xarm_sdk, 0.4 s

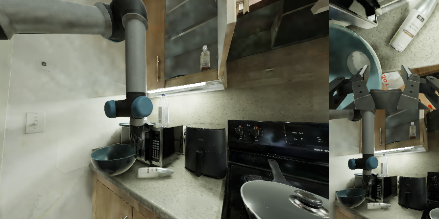R 545 74 174, 18 23 -96, -39 -88 -28, 56. Camera 72 -346 370, 90 44 6, 44 -90 1
arm.set_servo_cartesian([545.4, 73.8, 174.0, -163.7, -4.2, -24.9])
arm.set_gripper_position(561)

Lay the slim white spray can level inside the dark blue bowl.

arm.set_servo_cartesian([569.6, 49.1, 174.1, -176.1, -18.3, -48.5])
arm.set_gripper_position(632)
